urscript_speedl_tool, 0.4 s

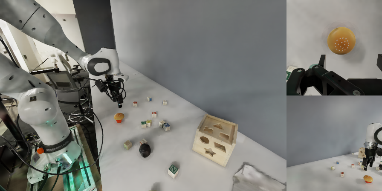R -181 388 652, -1 100 3, -54 -3 84, 87. Camera 513, -2 45 89, 100 4 0

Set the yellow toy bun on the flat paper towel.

speedl(in_tool([0.008, -0.001, 0.035, 0.01, 0.03, 0.00]), a=5)
rq_move(1)
